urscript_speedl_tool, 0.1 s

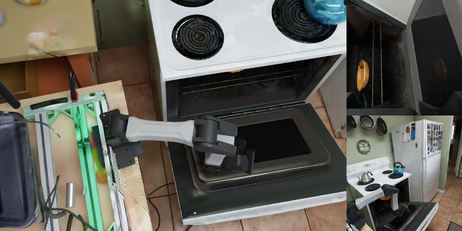R 218 1436 457, 49 58 65, 1 75 -67, 56. Camera 1173, 0 93 36, 100 0 0

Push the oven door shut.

speedl(in_tool([0.012, 0.181, -0.184, -0.13, 0.10, -0.04]), a=5)
rq_move(41)
